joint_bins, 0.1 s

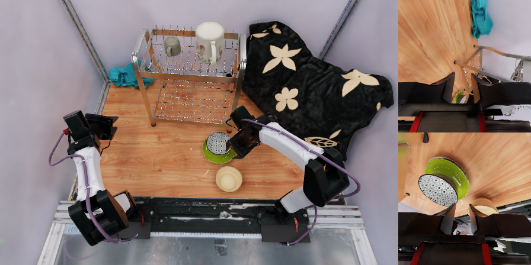R joints 34 85 62 -53 -1 80, 229 -108 97, 18 14 -97, -71 -67 -23, 36. L joints 29 61 45 -22 20 -60, 313 376 188, 82 6 -57, 57 -21 79, 44. Camera -178 7 942, 51 2 -86, 2 -100 -2

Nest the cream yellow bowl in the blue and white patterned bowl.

128 116 120 120 121 97 128 128 128 128 128 128 128 128
